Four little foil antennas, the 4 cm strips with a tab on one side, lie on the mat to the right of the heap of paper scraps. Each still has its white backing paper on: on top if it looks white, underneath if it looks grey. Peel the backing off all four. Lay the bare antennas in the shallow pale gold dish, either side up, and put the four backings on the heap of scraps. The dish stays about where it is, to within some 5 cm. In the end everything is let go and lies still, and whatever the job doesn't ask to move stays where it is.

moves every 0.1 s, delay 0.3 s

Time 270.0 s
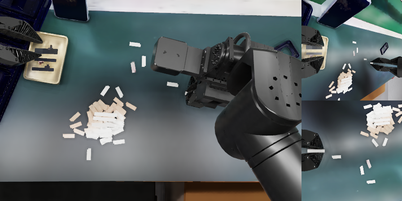C579 R530711290479598505518499598006e564619211 L460697307577563498497500400021e354624251

R498499496500499503500 L509502489500501498500
R497499496500499504500 L511502489
R497499496501499504500 L512504487
R498499496501500503500 L513503486499500498500
R499499496500500502500 L510502489
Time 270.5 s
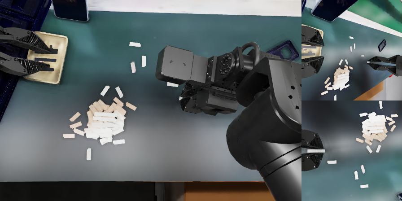C579 R526710288471595505515500599006e565618207 L463698303579562498497500400021e354625249

R497498497500499503500 L510503489
R496498496501498504500 L512502489
R497499496501499504500 L513503486500501498500
R498499495500499504500 L512503486
R499499497 L509503489
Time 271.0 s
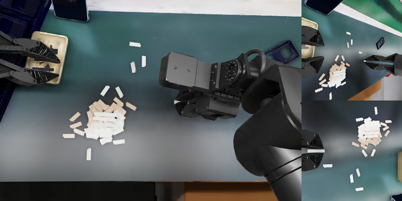C579 R524709286464593505513499599006e566617205 L468699298580561498497500400021e355627248

R498500497500500502500 L510502490
R496499496501499504500 L512503490500500498500
R495499495501499505500 L513504487
R496500495500499504500 L512505487499501498500
R497500497 L509503490
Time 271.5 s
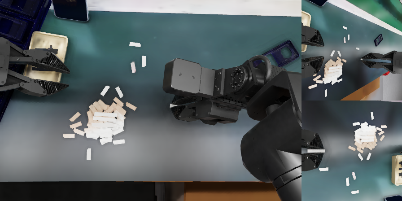C579 R521709284458591505511499599006e566616203 L473699294581558498497500400021e357629247

R497499497500499503500 L510503491
R495498496500499504500 L511504490500500499500
R496499495500499504500 L514504487
R495499495501499504500 L513504486500500498500
R497500497 L510503490
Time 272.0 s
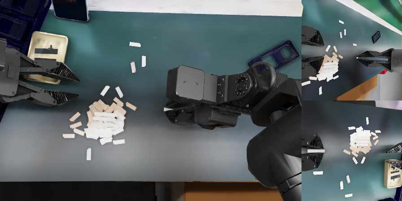C579 R519709282452588505509499600006e566616202 L478701290582557497497500400021e359631245

R496500497500500503500 L510503490
R494499497500499505500 L512504491500501498500
R494499496500499505500 L514505489
R494499496500499504500 L513507490499500498500
R494499496500498505500 L514505490
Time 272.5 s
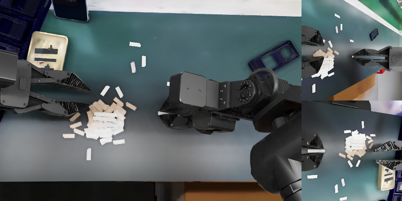C579 R516708280446584505507499600006e565617200 L483702285584554497497501400021e361633244

R494500496500498505500 L513506489500500498500
R494500497500499504500 L514505489
R493499497500499504500 L512506490499500498500
R495501497500499506500 L513506492
R496503498500500507500 L513508493
